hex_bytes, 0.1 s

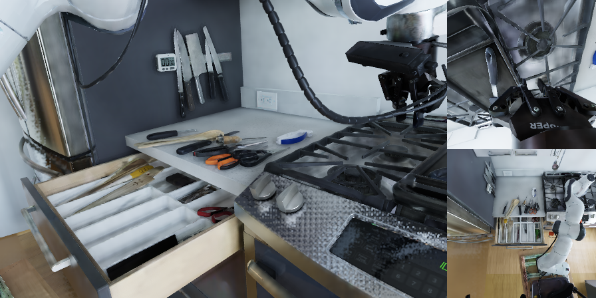R 370 174 611, 19 96 20, -38 -11 92, 35. Camera 321, -2 33 94, 100 7 0

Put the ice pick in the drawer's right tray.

82E8688067FB80C7FE972
